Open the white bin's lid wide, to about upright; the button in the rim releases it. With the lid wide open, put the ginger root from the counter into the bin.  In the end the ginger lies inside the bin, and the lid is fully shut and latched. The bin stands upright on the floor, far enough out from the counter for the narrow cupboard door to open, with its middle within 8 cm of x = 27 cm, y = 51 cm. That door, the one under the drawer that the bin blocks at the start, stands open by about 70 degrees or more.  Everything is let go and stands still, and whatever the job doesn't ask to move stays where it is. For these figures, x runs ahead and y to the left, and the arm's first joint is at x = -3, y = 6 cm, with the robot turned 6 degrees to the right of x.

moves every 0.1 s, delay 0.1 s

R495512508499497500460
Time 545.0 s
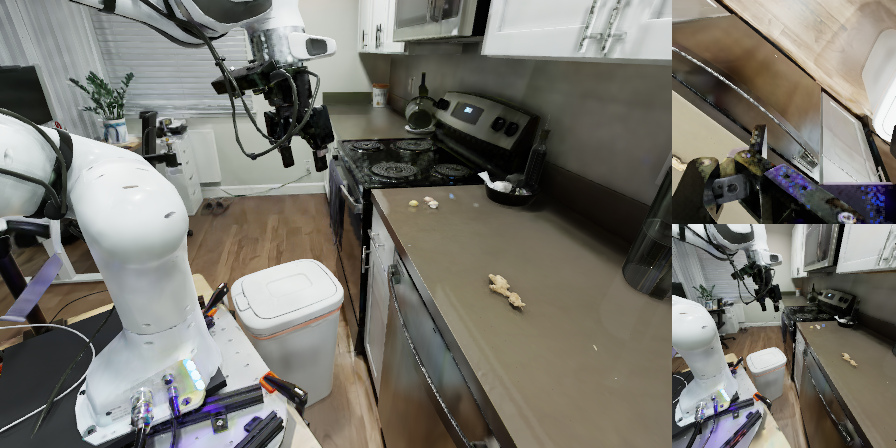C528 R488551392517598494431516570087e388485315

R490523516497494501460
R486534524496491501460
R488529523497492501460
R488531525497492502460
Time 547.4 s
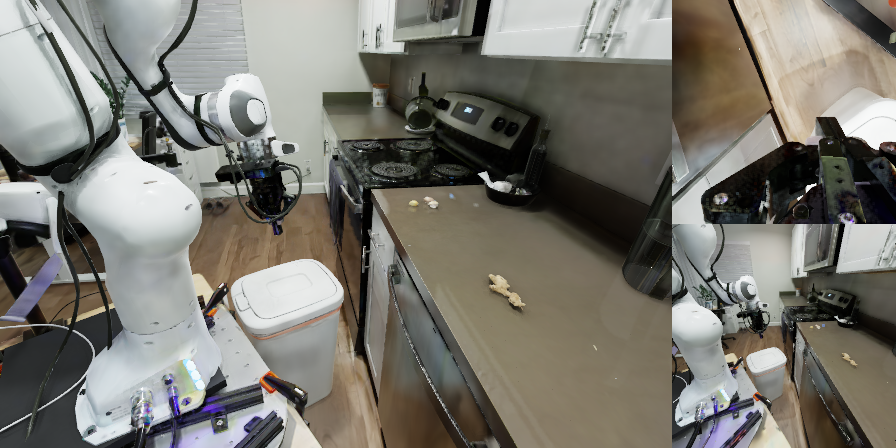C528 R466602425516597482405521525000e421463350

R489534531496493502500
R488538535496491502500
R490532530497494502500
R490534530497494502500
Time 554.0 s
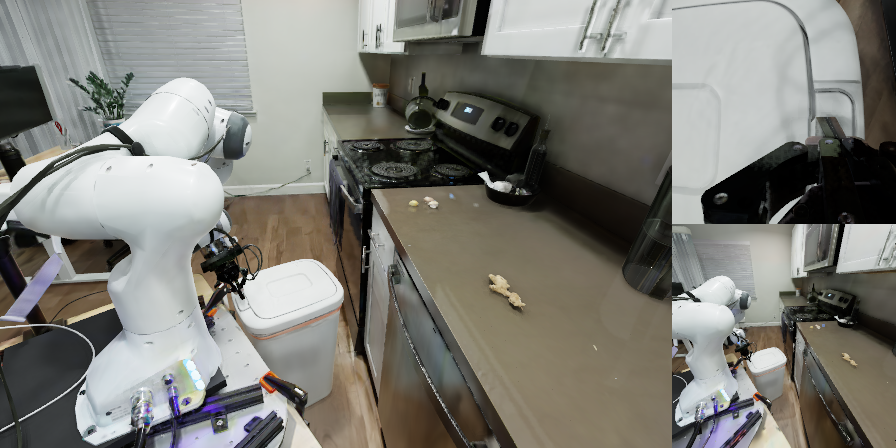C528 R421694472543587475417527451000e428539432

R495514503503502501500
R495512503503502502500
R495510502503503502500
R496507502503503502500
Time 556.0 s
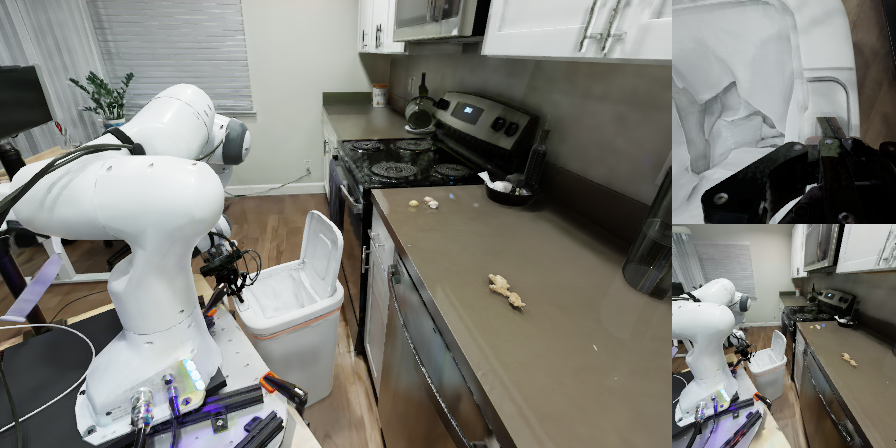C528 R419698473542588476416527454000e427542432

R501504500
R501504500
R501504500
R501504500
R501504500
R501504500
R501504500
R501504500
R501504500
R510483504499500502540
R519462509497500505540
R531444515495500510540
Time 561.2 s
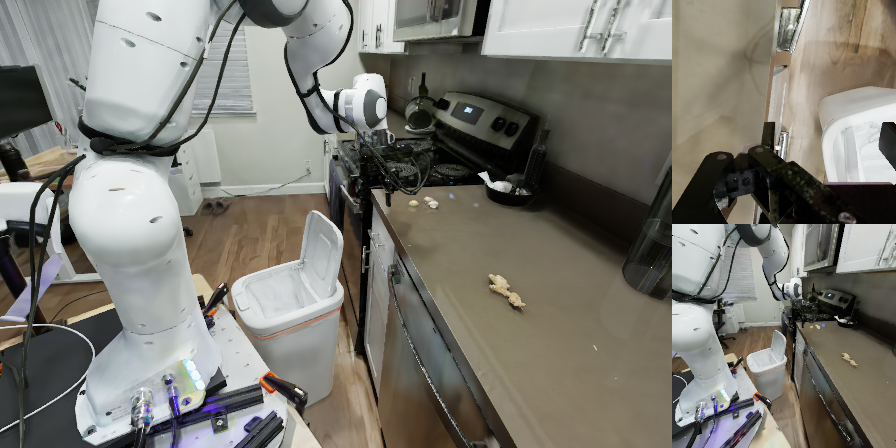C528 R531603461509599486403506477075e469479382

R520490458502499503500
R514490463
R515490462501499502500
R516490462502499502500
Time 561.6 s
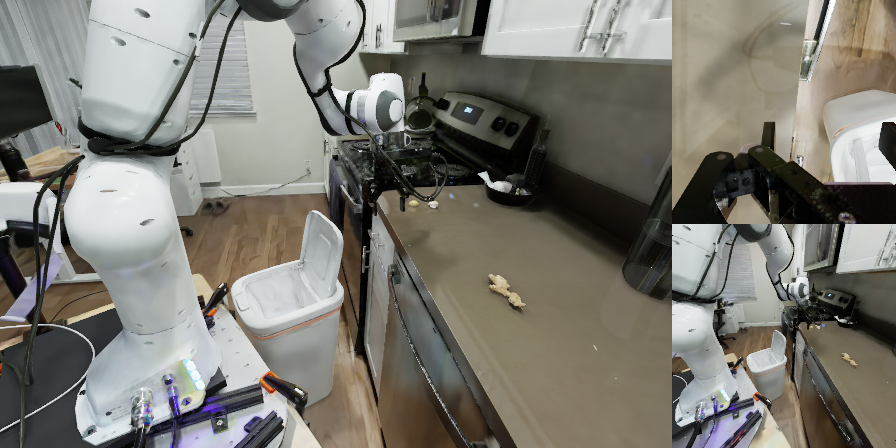C528 R540602452508599488403505478075e470478379

R519490459502499503500
R514491465502499503500
R515491464502499503500
R516491464502499503500
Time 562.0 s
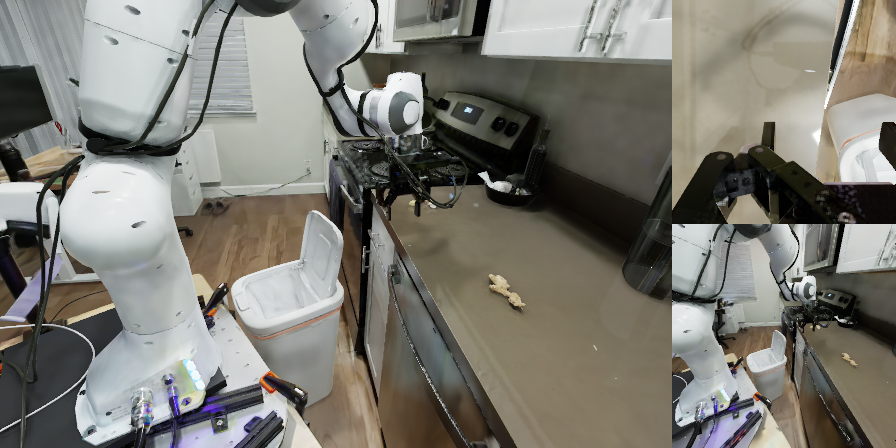C528 R548602443507599489402505480075e471477375

R519491461502499503500
R513491467502499502500
R515491467502499502500
R517491467502499503500
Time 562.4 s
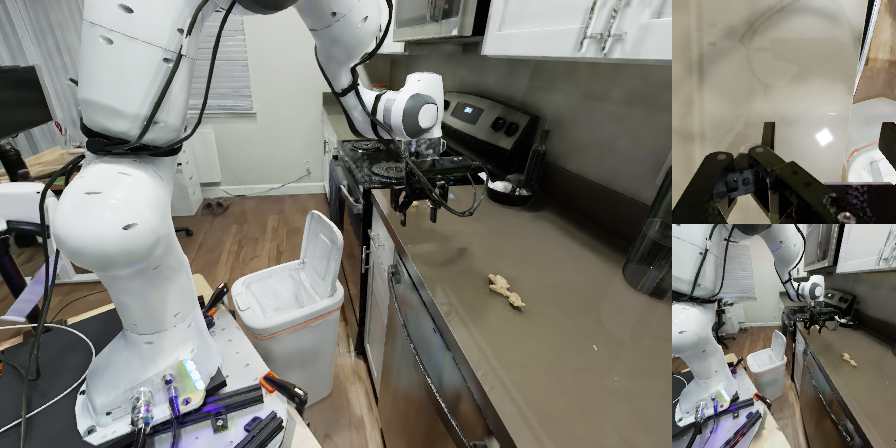C528 R556601434506599490402504482075e473477372

R520490464503499503500
R516490470502499503500
R519490470503499502500
R521490470503499503500
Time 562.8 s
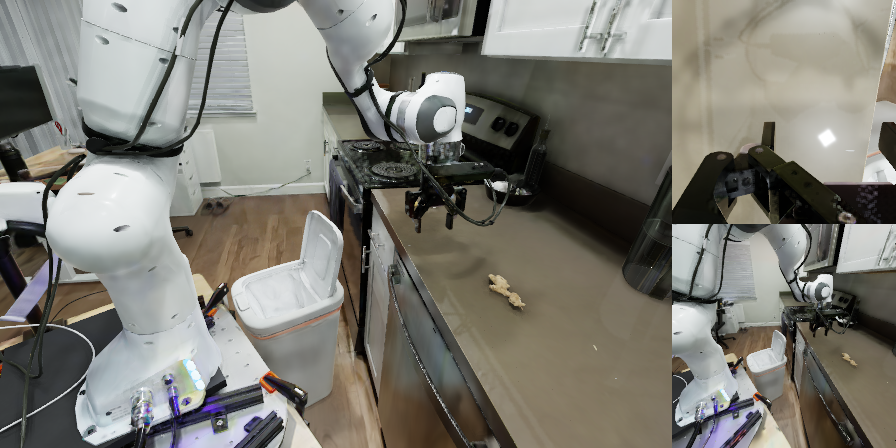C528 R563600424505600492401504484075e474477369

R524491468503499503500
R520492474503499503500
R521494473503499503500
R522496473503499504500
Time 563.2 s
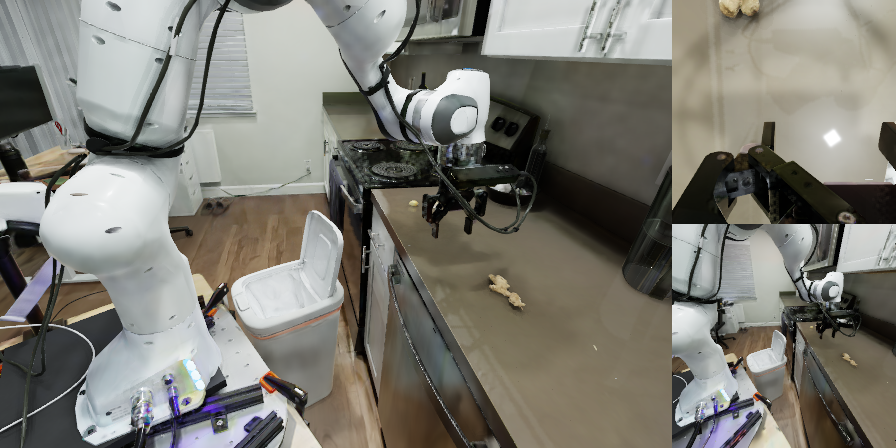C528 R571598415505600494401504485075e476477366

R526496470503499504500
R521497476502498504500
R522497475502499505500
R523497474503499506500
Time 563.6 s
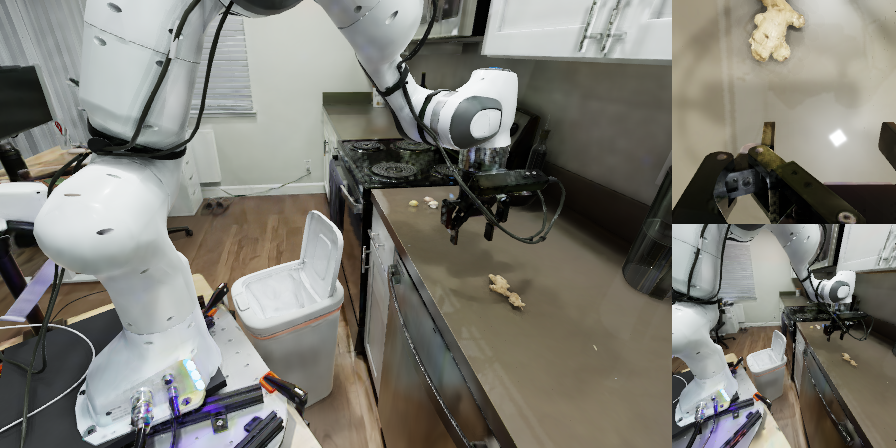C528 R579598406506600495401505487075e479479364

R524496472503499506500
R520496475503499505500
R518496478502498505500
R514496483502498505500
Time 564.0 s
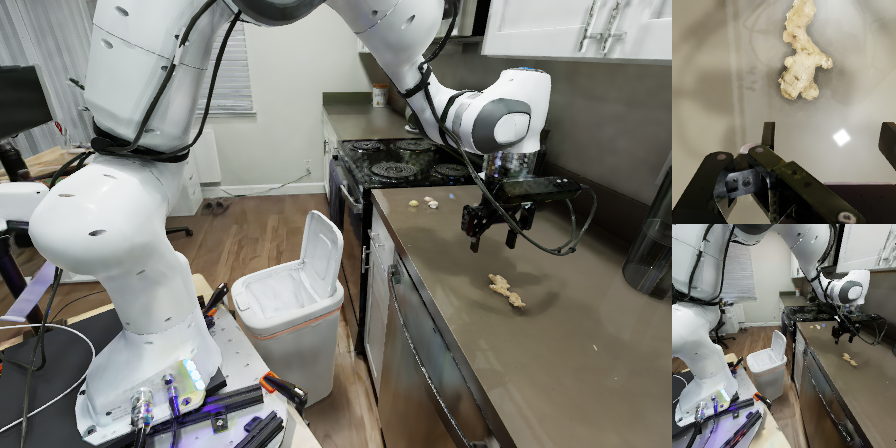C528 R587597398505600497401505489075e482481362

R511496486502498506500
R509496488502498506500
R507496489502498505500
R505496491503498505500
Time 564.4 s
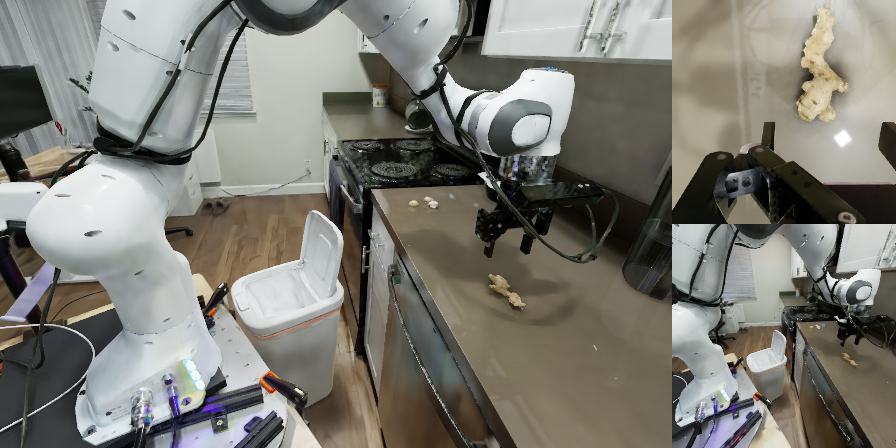C528 R592597393504600497401504489075e485483360

R503496492503498505500
R502496493502498505500
R501496493502498505500
R501496494502498505500
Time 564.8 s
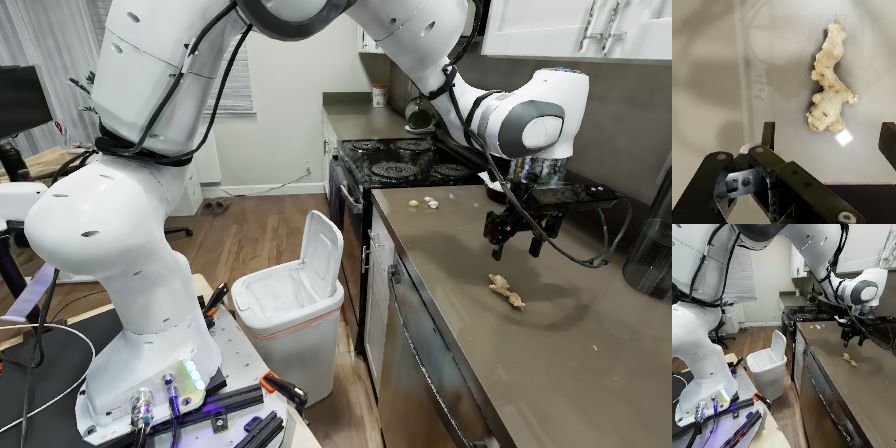C528 R595597390504600498401504490075e487484359

R499496495502497505500
R498496497502497505500
R496496499502497504500
R495496500502498504500
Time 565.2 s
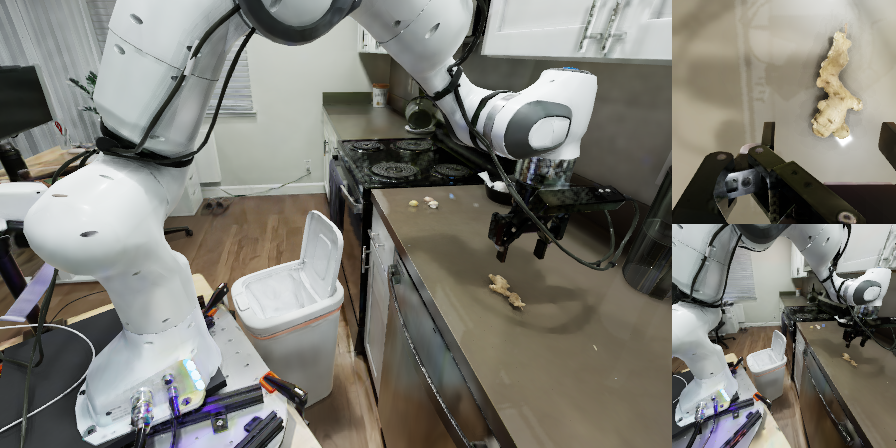C528 R596597389503600498401503490075e488485359

R494496500502498504500
R494496500502498504500
R495496500502498504500
R497497500501498503500
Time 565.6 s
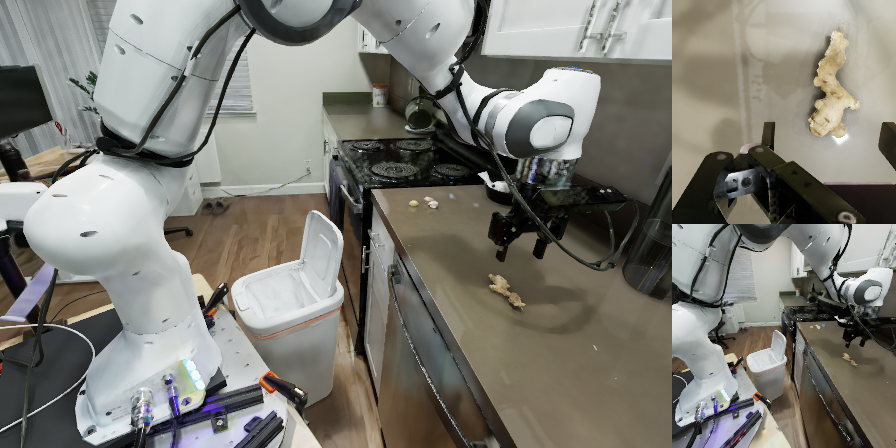C528 R595597389501600499401501489075e488485359

R498498501
hold
R500501502
R500502501
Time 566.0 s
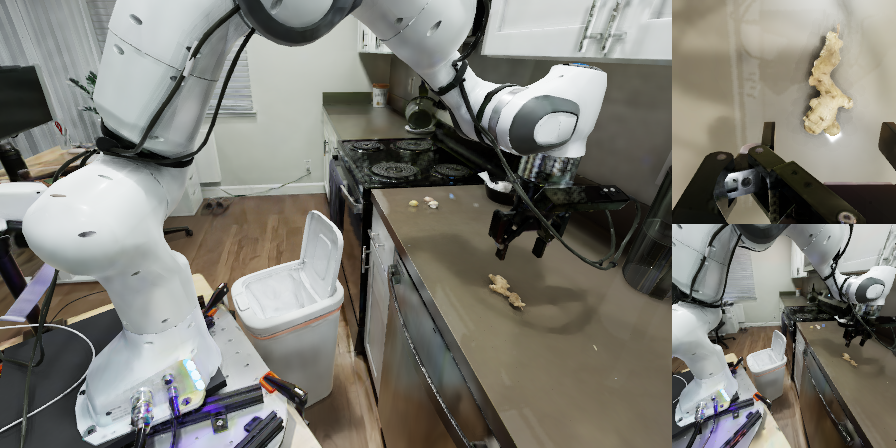C528 R595596389499600500401499488075e488485358

hold
hold
hold
hold
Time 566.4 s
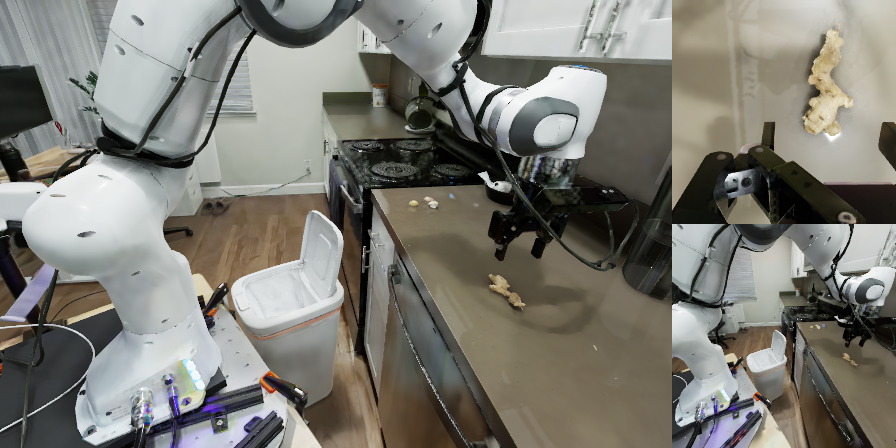C528 R595596389499600500401499488075e488486358

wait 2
R495514497500501499500
R490525495
R487533494500502499500
R487533494
R491530495500502498500
R494524496500502498500
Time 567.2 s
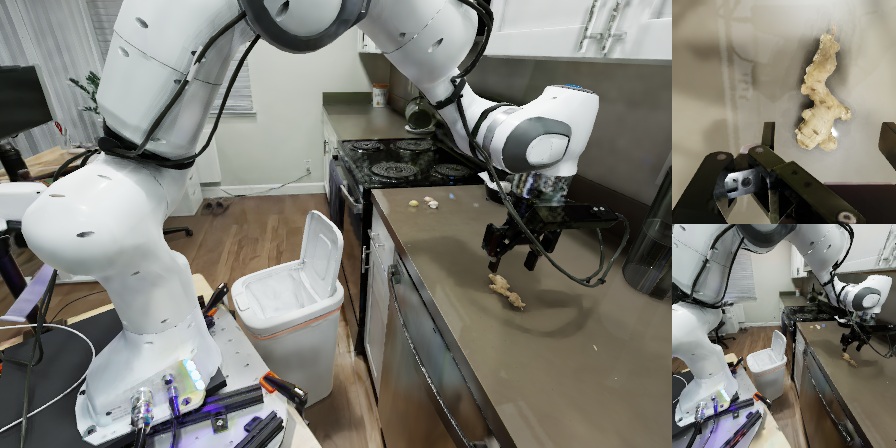C528 R592604388497600500401497488075e490487358

R497519496500502497500
R498516497499502497500
R498514497499502497500
R498513497499502497500
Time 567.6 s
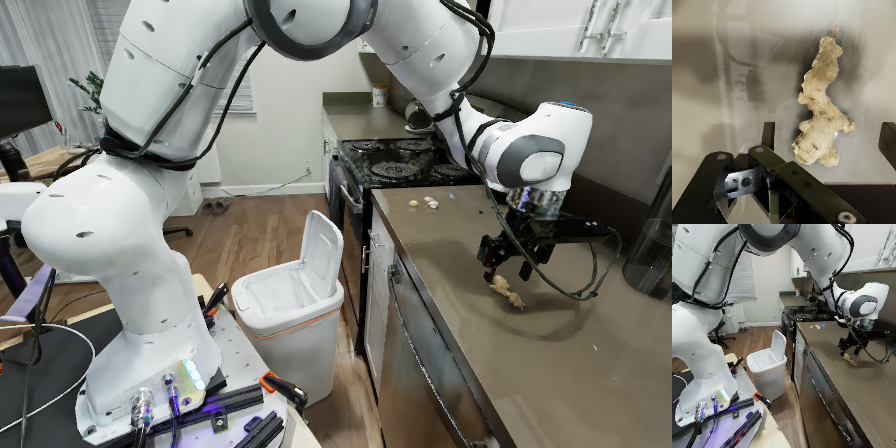C528 R591610388497600501401497488075e491489358

R498513496499502497500
R498513496499502497500
R499511496499502497500
R499508496498502497500
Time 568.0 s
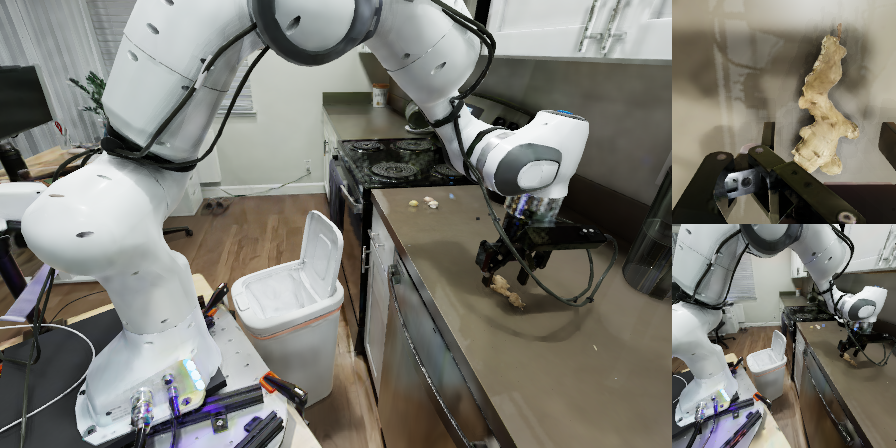C528 R591613388497600501401497488075e492490358

R499505496498502497500
R499503496498502497500
R499502496498502497500
R499502496498502497500
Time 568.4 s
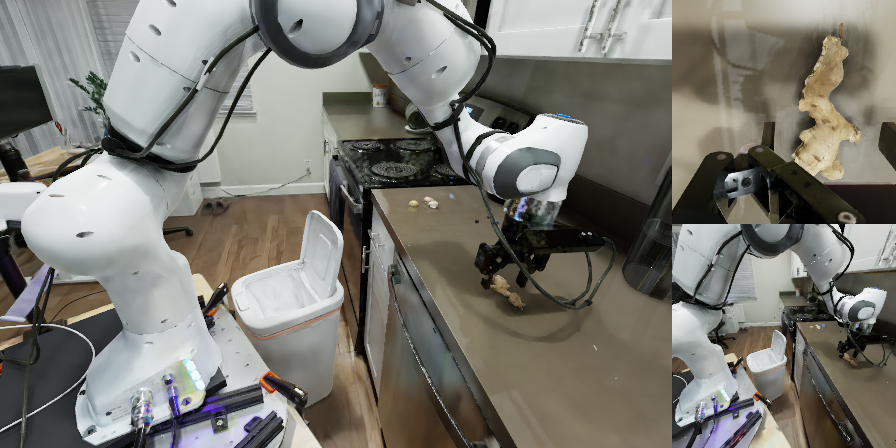C528 R591614388497600502401497489075e492490358

R499502496498501497500
R498501497
R497499498
R497497499
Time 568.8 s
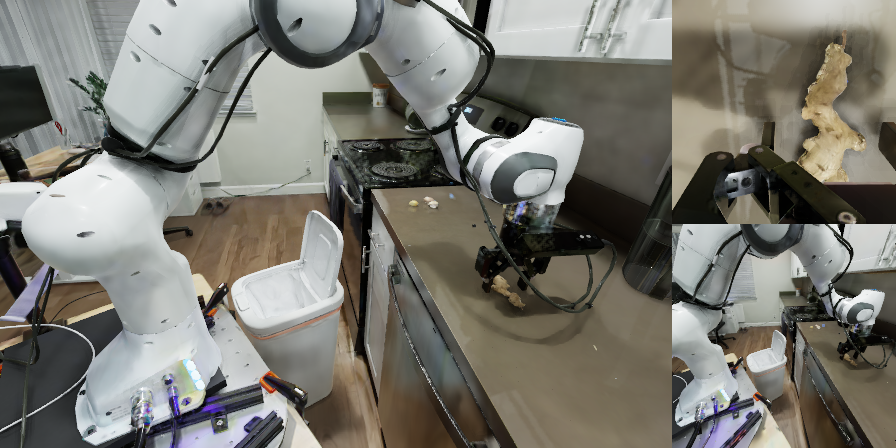C528 R591616387499600501401500490075e492490358

R497495499
R498495499
R499497499
hold
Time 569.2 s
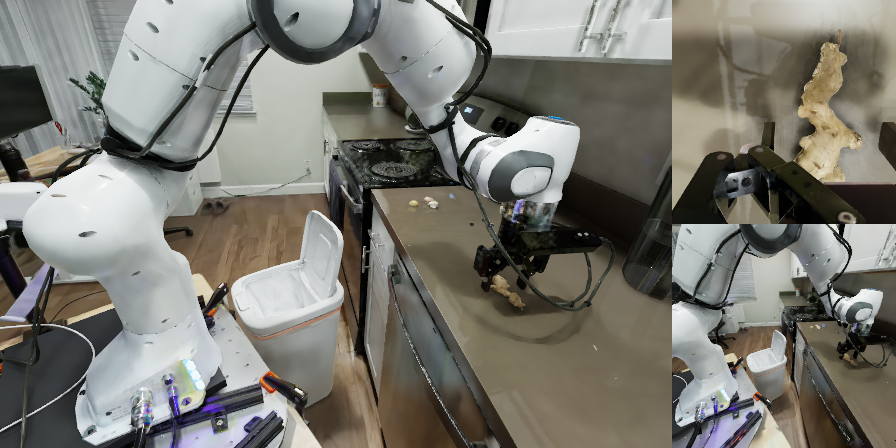C528 R591615387500600500401500490075e492489359

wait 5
R501502500
R501503500
R501503500
R501503501
R501503501
R501503500
R501503501
R501503501
R501503501
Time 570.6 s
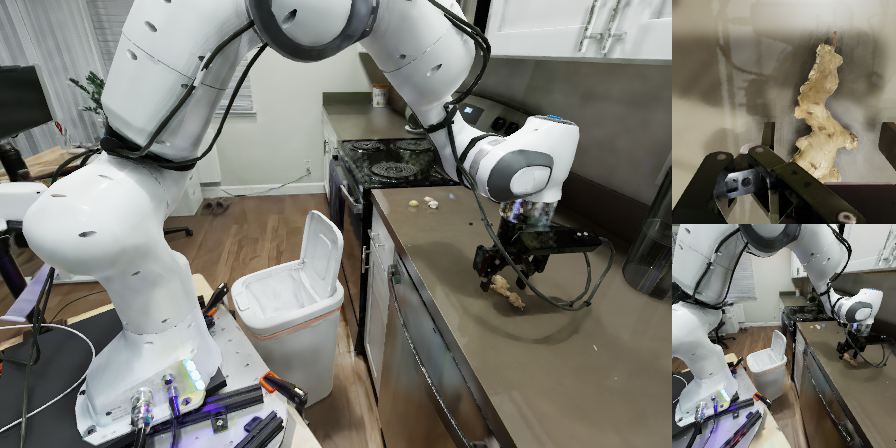C528 R590615387500600500401500490075e491489358

R502502501
R502501501
R503500501
R503499501
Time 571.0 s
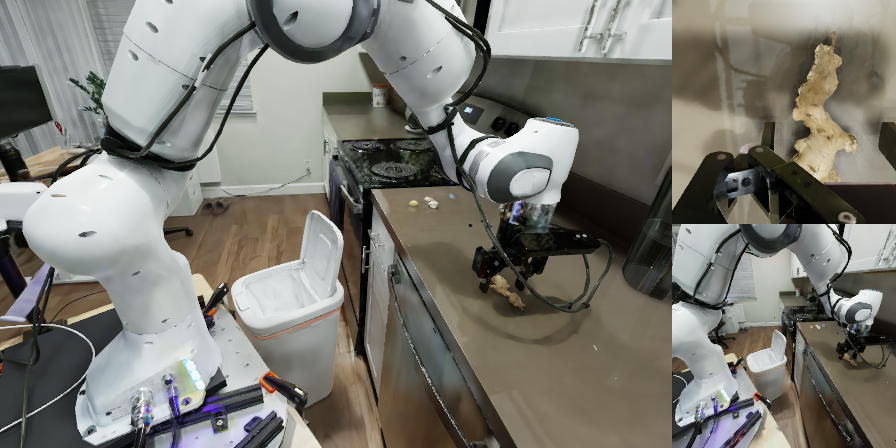C528 R590615387500600500401500490075e492489359

R503499501
R502499500
R502499500
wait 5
R500501500500500501460
R500501500500500501460
R499500500500500501460
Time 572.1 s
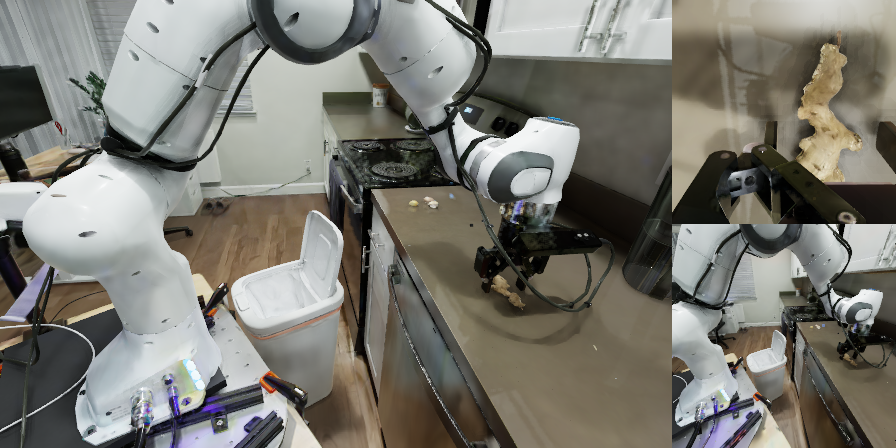C528 R591615387500600500400500490067e492490359

R499500500500500501460
R498499500500500501460
R498499500500500501460
R498499500500500501460
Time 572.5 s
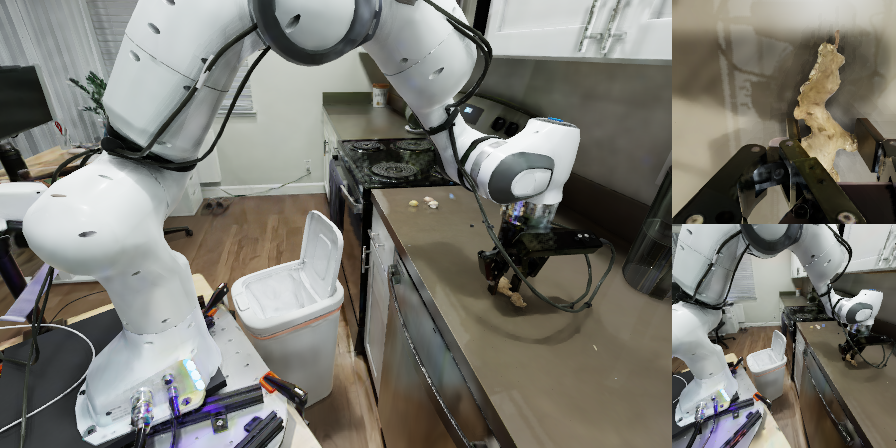C528 R591615387500600500400500490044e492490359

R498499500500500501460
hold
hold
hold
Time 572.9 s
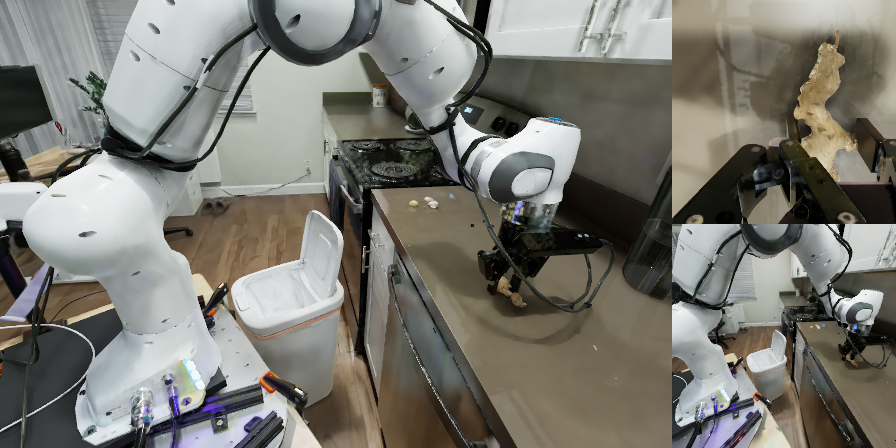C528 R591615387500600500400500490044e492490359

hold
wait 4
R497475502
R495451503
R484446510
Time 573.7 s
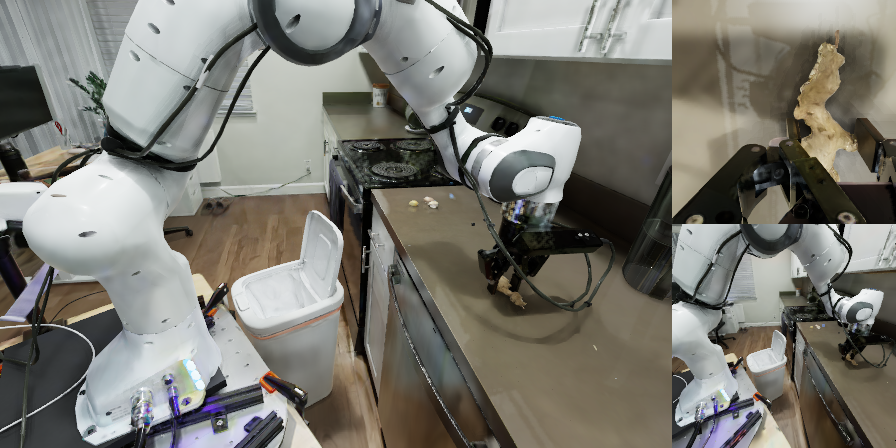C528 R591614387499600500401499490044e491489359

R473448516501499499490
R462459521
R464476515
R458489515500500500490
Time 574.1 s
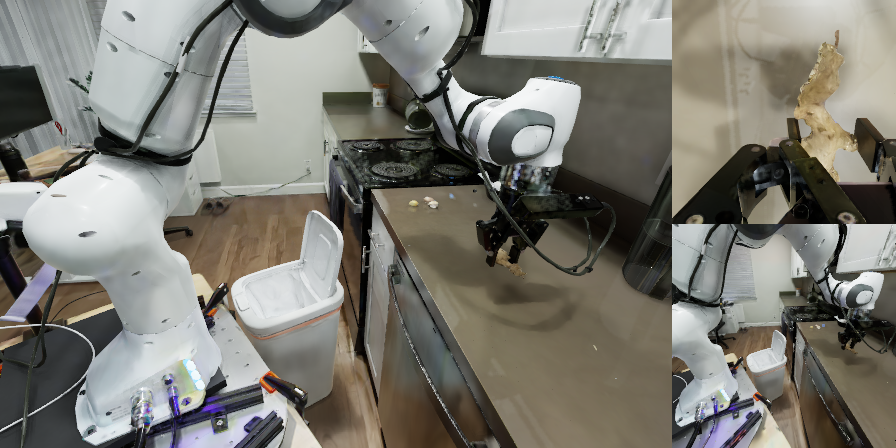C528 R588599393500600500401500487044e485483359

R455498517499500500490
R450502521
R458501518500501499490
R459500519500500498490
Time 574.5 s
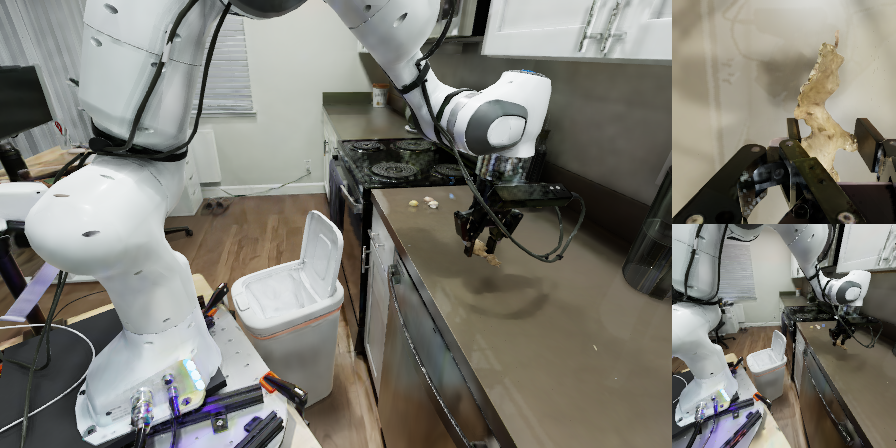C528 R577599399498600500401497485044e479479360

R459500519
R456501522501501497490
R462501518501501497490
R460501519501501497490
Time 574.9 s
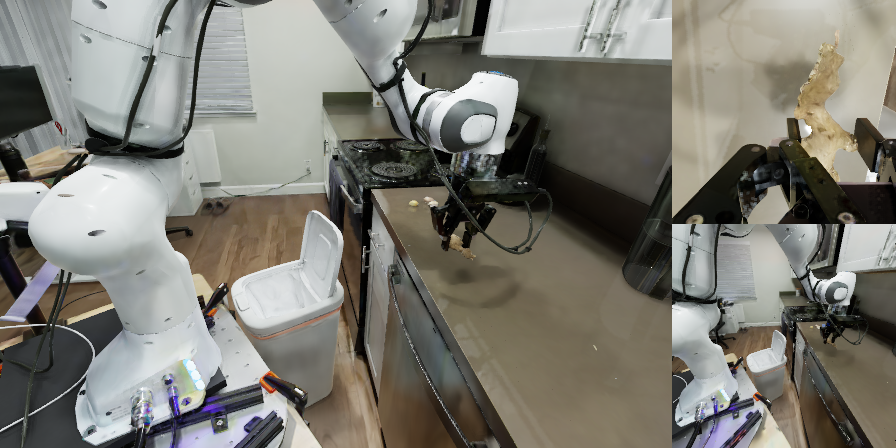C528 R567600406497600499402497483044e475476362

R459500519501501496490
R456501522502501496490
R462500517502501496490
R460500517501501497490
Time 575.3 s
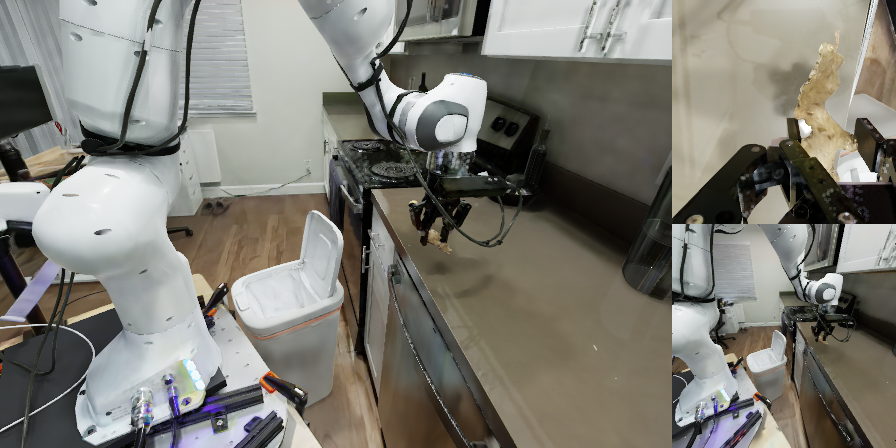C528 R557601414497600499402497481044e470474364

R459500517501501497490
R456501521501501497490
R463500517501501497490
R462500518501501497490
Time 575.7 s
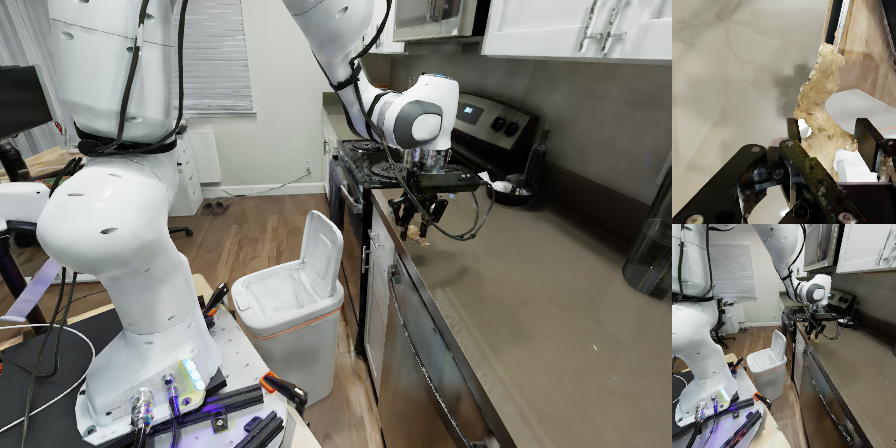C528 R547601421497600499402496478044e466472365

R461500518502501496490
R458501520502501496490
R464501516502502497490
R462501516502502497490
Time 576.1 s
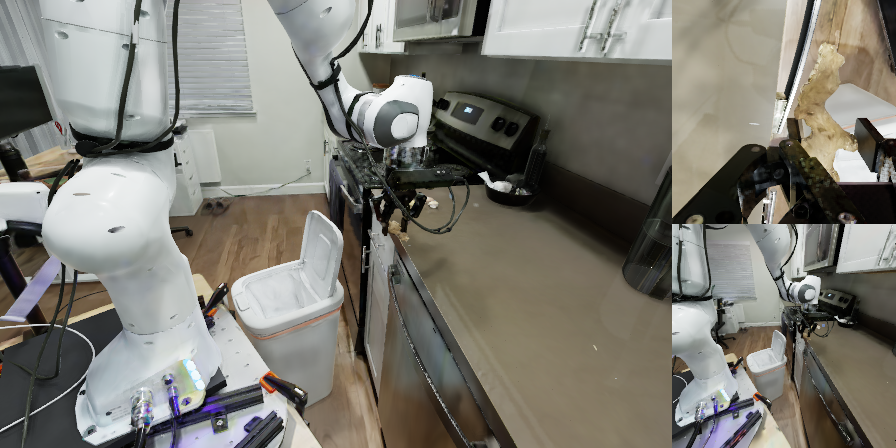C528 R537602428497600499403497476044e462470367

R462501517502501497490
R459502520502501497490
R465501516501501497490
R464501517501501497490
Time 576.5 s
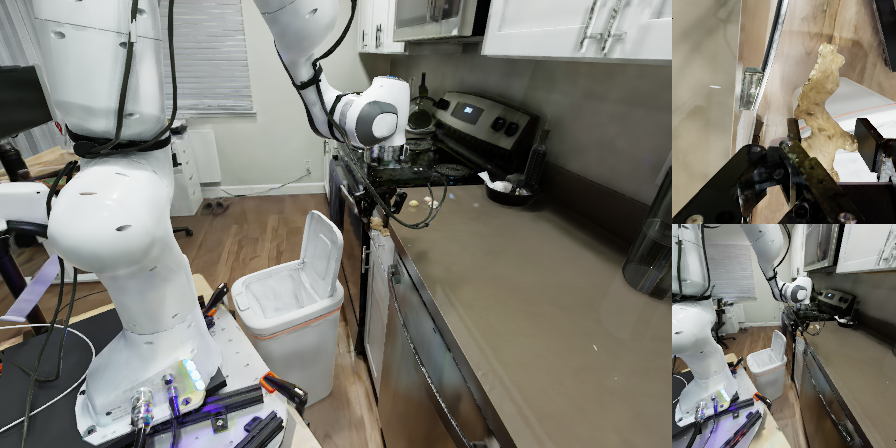C528 R526603435497600499403497475044e459469368

R463501517502501496490
R460502519502501496490
R466501514502501497490
R465501515501501497490
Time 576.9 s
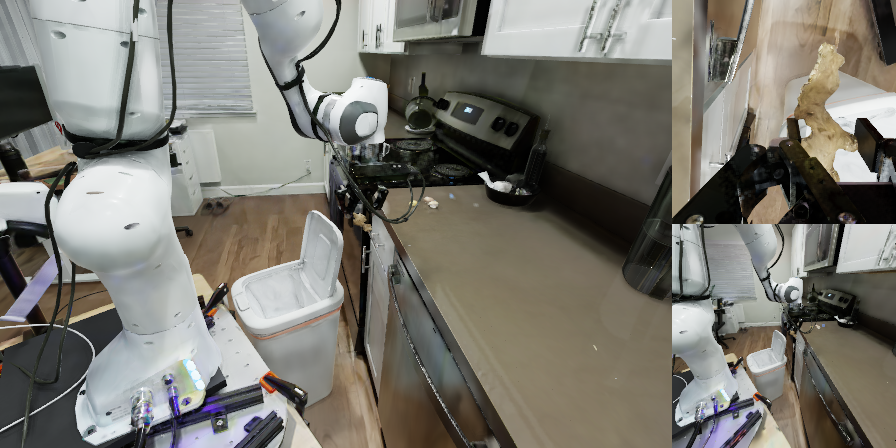C528 R516604442497600499404497473044e456469370

R465501516502501497490
R461502519502501497490
R467502515502501497490
R466502515502501496490
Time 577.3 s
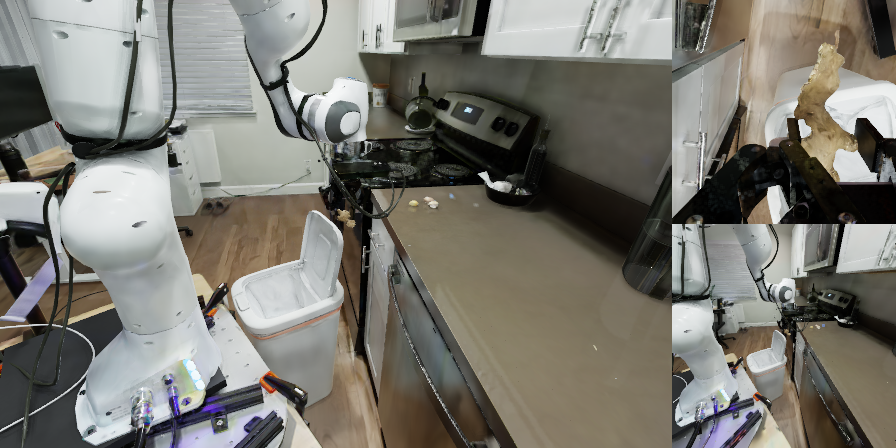C528 R506605449497600499404496471044e454469372

R466502516502501496490
R463503519501501496490
R470503514501500496490
R469504516501500497490
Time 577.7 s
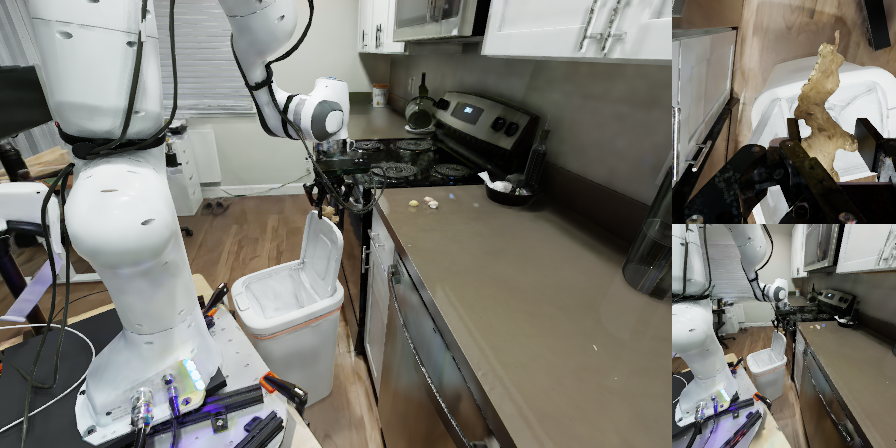C528 R495605456497600499405497470044e452469373

R468506517502500497490
R465507521502500497490
R471507518502500497490
R469510520
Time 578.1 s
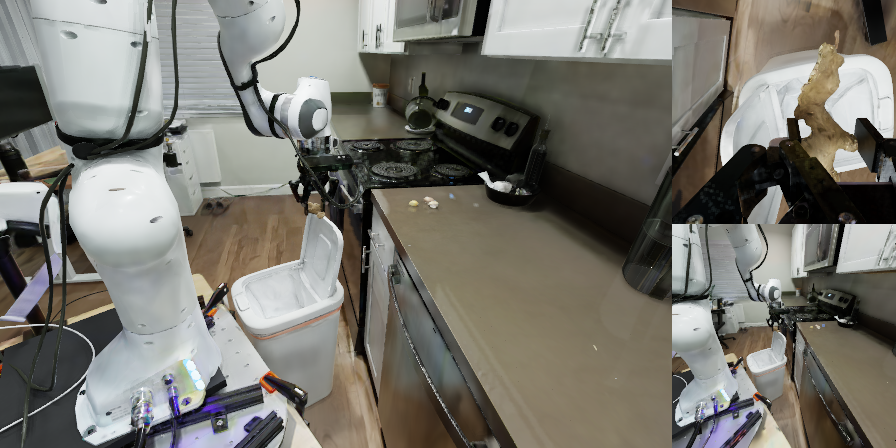C528 R485605462498600499405498468044e451469375

R469512523502500498490
R466513527
R472512524502500499490
R472516525502499499490
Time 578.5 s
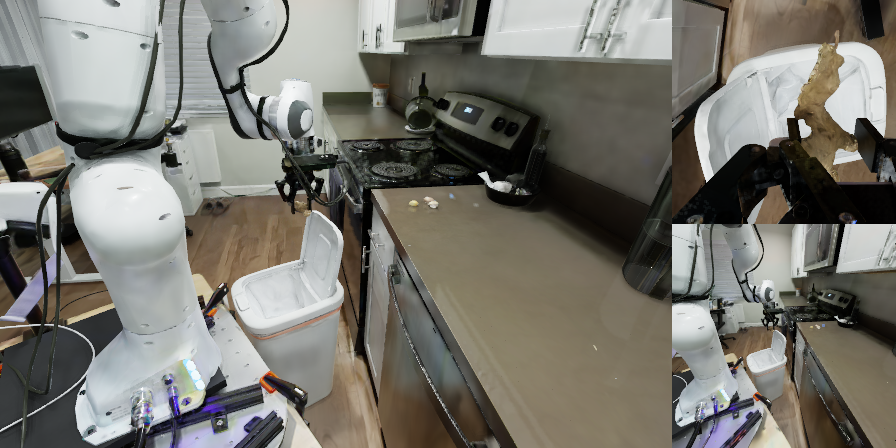C528 R475607468499600499406499466044e450470378

R472521526
R469525528502499499490
R474523524
R476529522502499500490
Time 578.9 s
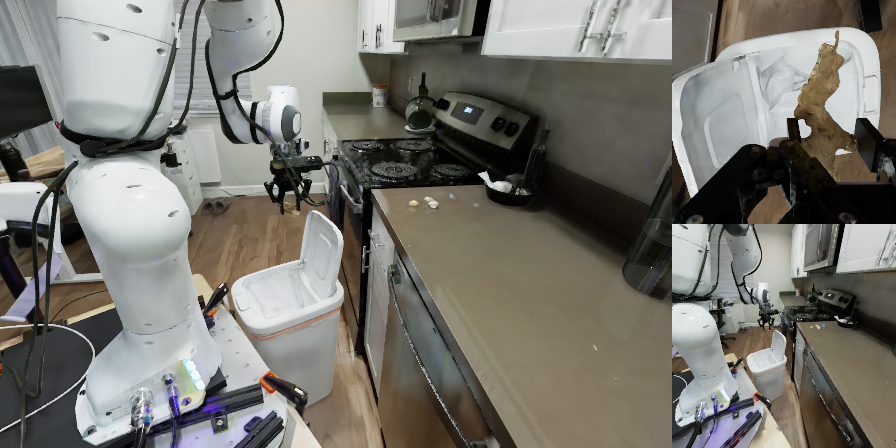C528 R466611474500600498407499464044e452473383

R479534522
R478540522502499500490
R482535519
R484539517502499500490
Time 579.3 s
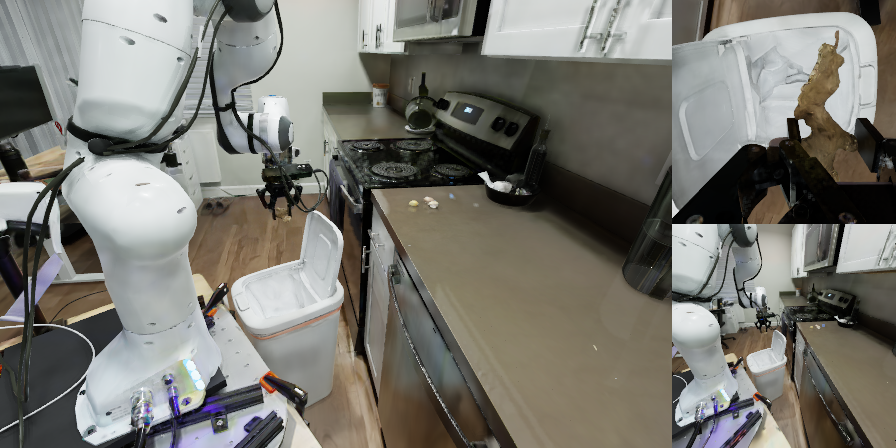C528 R459619479499600498408499461044e455477391

R488543516
R488548515502499499490
R490542512
R492544511502499499490
